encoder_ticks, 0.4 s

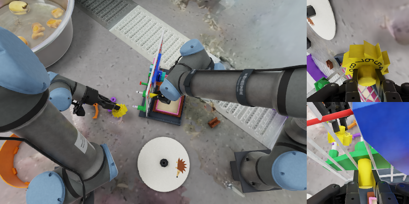R joints -40 -117 -110 -184 -116 173, 361 19 175, 4 72 -69, 92 -30 -26, 21. L joints -65 -111 -140 -56 54 -99, 339 214 121, -18 -74 -65, 63 42 -65, 27. Camera 43 84 973, 34 -6 -94, -8 -100 3
1589,720,802,-45,728,4016,21,1304,784,460,1416,2659,919,27

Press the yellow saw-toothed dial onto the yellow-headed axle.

1590,720,803,-41,727,4015,0,1319,778,477,1387,2578,679,0
